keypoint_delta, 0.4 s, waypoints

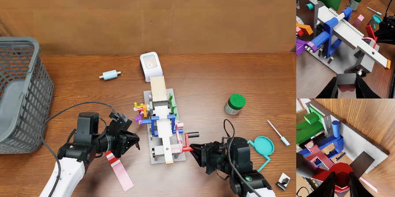R 161 770 204, -63 58 51, 7 71 -71, 19. L -58 703 225, 77 56 31, 58 -42 -70, 21. Camera 866, -1 88 48, 100 1 0

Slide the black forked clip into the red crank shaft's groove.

R500500500501509491499492508 L536480494503501464536474466
